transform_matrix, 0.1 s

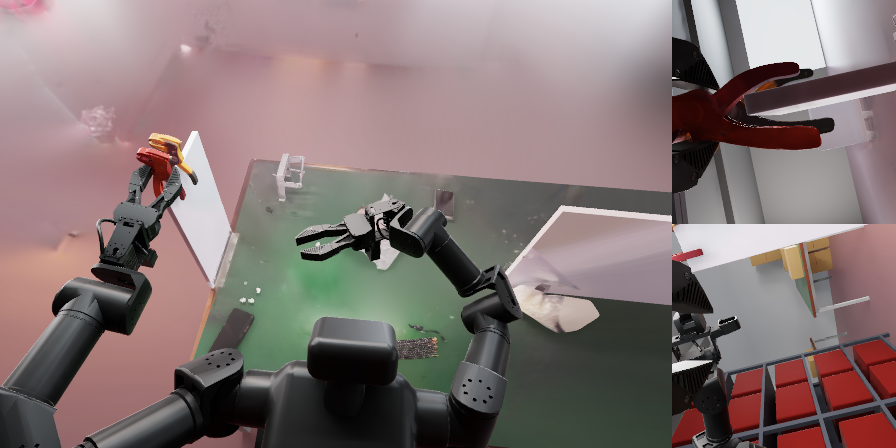R 359 125 401, -41 91 -1, -89 -40 24, 44. L 440 450 550, 100 -4 0, 4 97 22, 44. Camera -127 22 1222, 57 3 -82, 9 -100 3
right matrix: -0.213 -0.886 -0.411 0.359 -0.106 -0.398 0.911 0.125 -0.971 0.238 -0.009 0.401; gripper: 0.044
left matrix: 0.013 0.037 0.999 0.440 0.221 0.974 -0.039 0.450 -0.975 0.221 0.004 0.550; gripper: 0.044

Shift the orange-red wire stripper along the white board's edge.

right matrix: -0.214 -0.886 -0.411 0.359 -0.107 -0.397 0.912 0.125 -0.971 0.239 -0.010 0.400; gripper: 0.045
left matrix: 0.008 0.040 0.999 0.440 0.220 0.975 -0.040 0.449 -0.976 0.220 0.000 0.547; gripper: 0.000
